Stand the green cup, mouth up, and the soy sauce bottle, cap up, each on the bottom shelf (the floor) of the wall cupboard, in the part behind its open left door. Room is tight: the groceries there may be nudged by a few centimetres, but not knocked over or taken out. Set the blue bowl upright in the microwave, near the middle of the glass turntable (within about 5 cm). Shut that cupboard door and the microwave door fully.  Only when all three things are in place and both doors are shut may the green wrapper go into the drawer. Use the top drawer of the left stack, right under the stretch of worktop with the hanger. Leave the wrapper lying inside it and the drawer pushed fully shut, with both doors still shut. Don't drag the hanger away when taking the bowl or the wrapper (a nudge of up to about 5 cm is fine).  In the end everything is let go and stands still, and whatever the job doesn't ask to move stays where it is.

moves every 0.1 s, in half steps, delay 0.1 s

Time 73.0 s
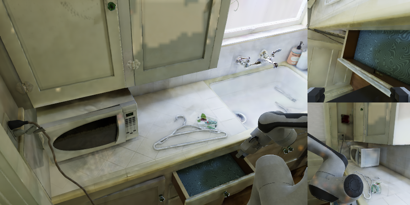C542 R611749423438570464552571547077e670638352

R469454616512460470500
R459460616518466470500e450492592
R451466614526472472500e452492576
R447470614532474472500
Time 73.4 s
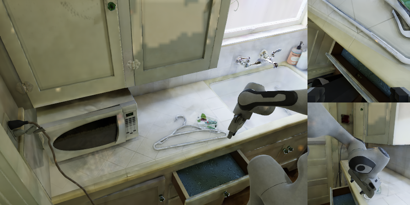C542 R604740448467585459549552569077e659634373

R437476614540480474500
R431480610544484476500
R436490596542488480500
R444494584536490484500
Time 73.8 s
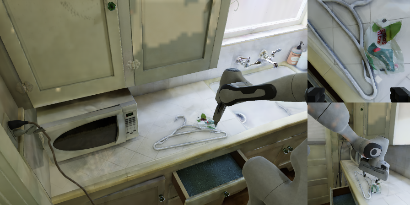C542 R590734471489598484545519587077e647631385

R462498556526494490500
R474498536516498494500
R494498514506498498500
R496498506
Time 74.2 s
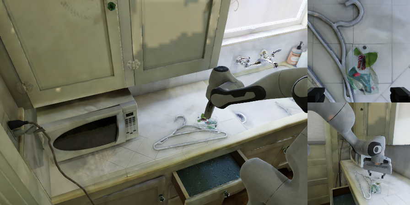C542 R583734482497600500542502591077e640631390

hold
R496498500
R496498500
R496498500
R496498500
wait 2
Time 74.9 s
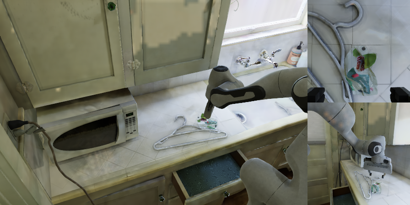C542 R583733482497600500541501591077e640631391

hold
R496516502500496498500
R494532504500492498500
R490558510502488500500
R490568512502488502500
R496562508502494500500
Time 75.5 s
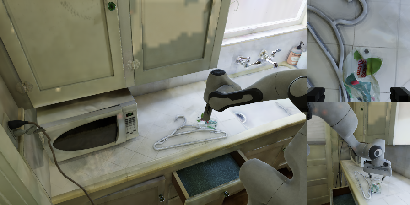C542 R581741483497600500535501594077e640635394

R498548506
R498536504
R498540502
R500530504
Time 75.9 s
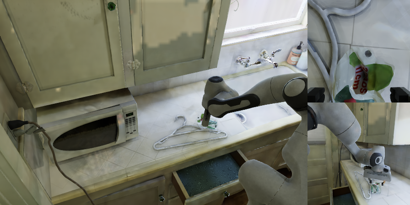C542 R581751483498600500534501594077e640640399

R500518504
R498506502500500500495
R498504500500500500495
R500504502500500500494
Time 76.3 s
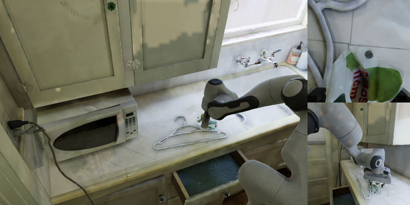C542 R581754483497600500533501594071e640642400

R500502502500500500494
R500502500500500500494
R500502500500500500494
R500502500500500500495
